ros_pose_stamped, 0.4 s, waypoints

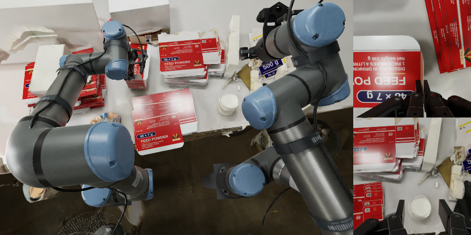R 397 -292 417, 43 2 -90, 1 -100 -2, 46. L 515 172 135, 0 0 -100, -99 12 0, 3. Camera 6 -18 979, 32 -2 -95, -6 -100 0
right_pose: {position: {x: 0.3965, y: -0.2923, z: 0.4168}, orientation: {x: -0.975, y: -0.002, z: -0.221, w: 0.012}}
right_gripper: {position: 0.0455}
left_pose: {position: {x: 0.5146, y: 0.1716, z: 0.1347}, orientation: {x: 0.664, y: -0.748, z: -0.001, w: 0.002}}
left_gripper: {position: 0.0030}

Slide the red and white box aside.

right_pose: {position: {x: 0.4587, y: -0.1775, z: 0.3624}, orientation: {x: -0.995, y: -0.012, z: -0.100, w: 0.006}}
right_gripper: {position: 0.0442}
left_pose: {position: {x: 0.5179, y: 0.2326, z: 0.1370}, orientation: {x: 0.475, y: -0.880, z: 0.001, w: -0.001}}
left_gripper: {position: 0.0004}
